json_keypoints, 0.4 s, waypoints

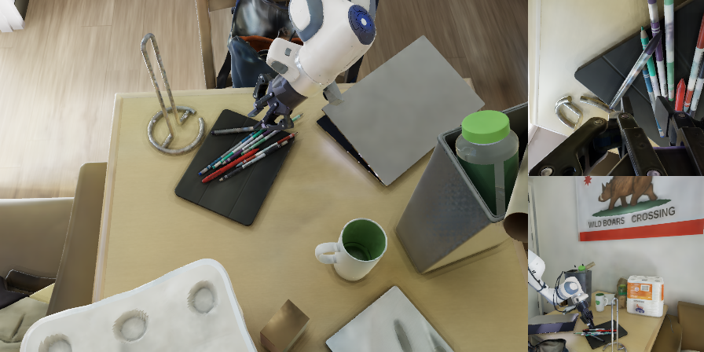R 684 12 77, 9 -54 -84, 84 50 -23, 28. Camera 1281 112 974, -45 -6 -89, -14 99 0
{"arm": {"points": [673.5, 76.5, 177.5, 664.1, 0.3, 82.2, 704.5, 24.3, 71.2]}}

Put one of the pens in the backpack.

{"arm": {"points": [658.3, 93.9, 182.8, 652.2, 20.5, 85.6, 693.9, 33.2, 83.2]}}
